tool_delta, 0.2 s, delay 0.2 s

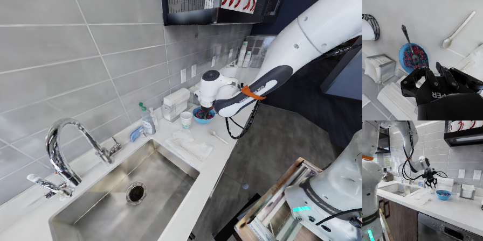R 154 473 589, 11 92 37, -25 38 -89, 31. Camera 596, -2 65 76, 100 3 0

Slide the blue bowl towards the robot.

R484500510502498495499
